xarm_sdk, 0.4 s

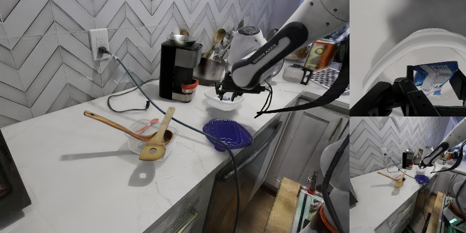R 474 -346 49, 19 -35 -92, 84 54 -3, 47. Camera 184 519 465, 47 -72 -52, -81 -58 7
arm.set_servo_cartesian([473.9, -346.2, 49.0, -178.3, 23.5, 123.1])
arm.set_gripper_position(457)

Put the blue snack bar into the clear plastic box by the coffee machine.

arm.set_servo_cartesian([479.9, -348.8, 43.7, -179.9, 24.0, 122.9])
arm.set_gripper_position(69)
